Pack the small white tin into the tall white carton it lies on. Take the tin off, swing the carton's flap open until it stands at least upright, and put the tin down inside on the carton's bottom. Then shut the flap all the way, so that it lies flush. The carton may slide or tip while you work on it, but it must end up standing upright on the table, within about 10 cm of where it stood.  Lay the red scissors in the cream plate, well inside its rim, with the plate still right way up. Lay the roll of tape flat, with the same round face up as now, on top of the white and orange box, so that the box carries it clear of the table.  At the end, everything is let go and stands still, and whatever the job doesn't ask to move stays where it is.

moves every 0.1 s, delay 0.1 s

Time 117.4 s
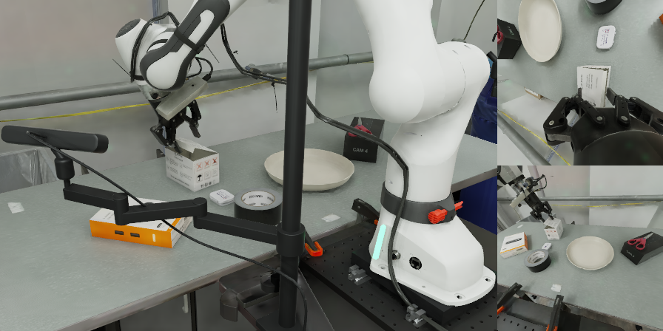C524 R456624558533590527432543440060e522501489

R493506505501498501460
R494506505501498501460
R496505504501499500460
R497503503501499500463
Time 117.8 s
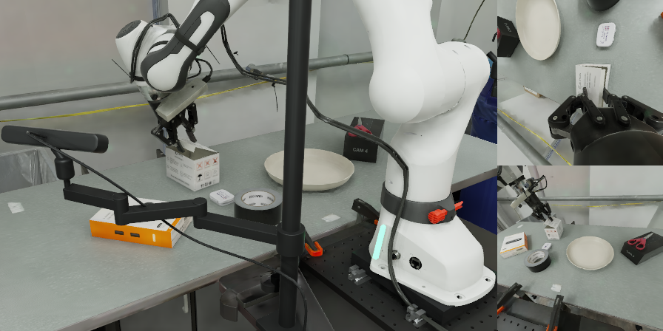C524 R455625559532590528433543440032e522501489

R497502502500500500469
R496502501500500500469
R496502501500500500469
R497503501
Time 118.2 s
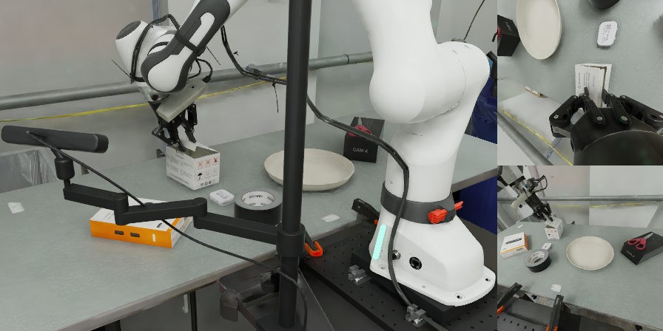C524 R455625559532590529433543440031e522501489

R497503500
R498504500
R498504500
R500498500
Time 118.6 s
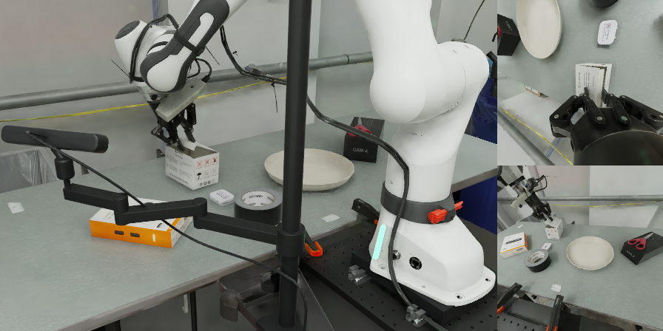C524 R454625560532590529433543440031e522501489

R501493501
R503488502
R505484503
R509481503
R512478503
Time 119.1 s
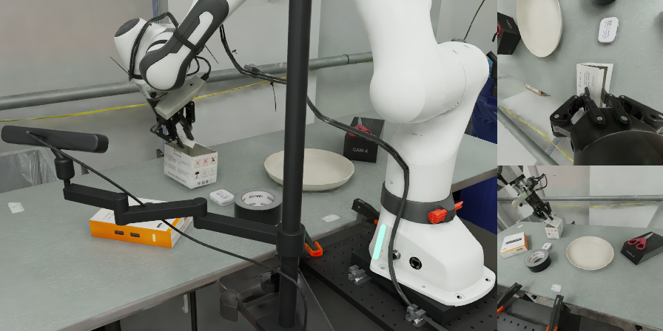C524 R454623561531590530433543440028e522501489

R515476503498500499473
R518475504498501499475
R517479500497501499476
R515483496497501499478
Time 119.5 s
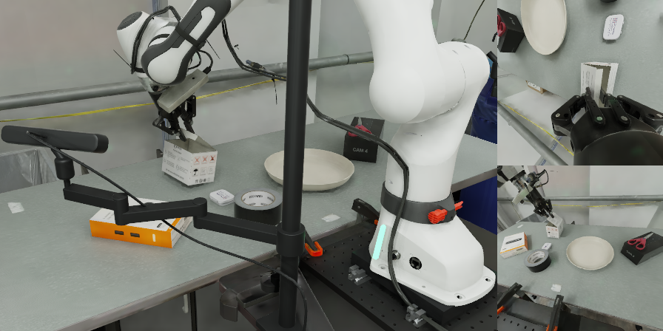C524 R455620564531590531433544440022e523500489

R513487492497501499480
R512489490497501498480
R511490490497501498481
R511490490497501498490
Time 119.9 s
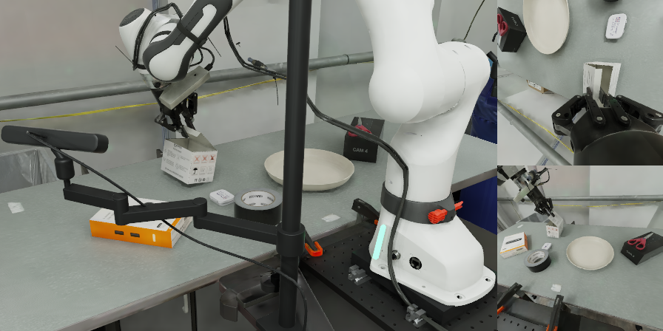C524 R455618565531590531433544440020e524499489

R511491490497501499490
R509493491
R507496493498500499483
R504499496499500500484
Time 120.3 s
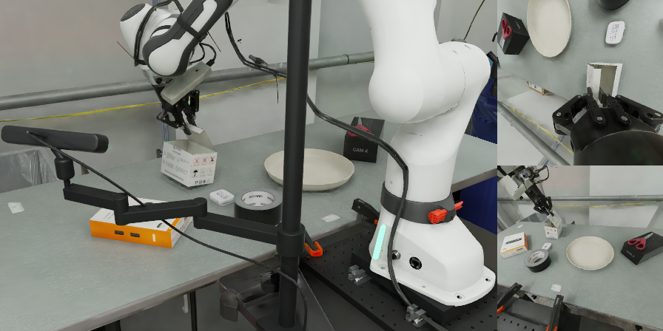C524 R458616563532590529433543440017e525497488

R501500499500500500484
hold
R498501502
R498501503
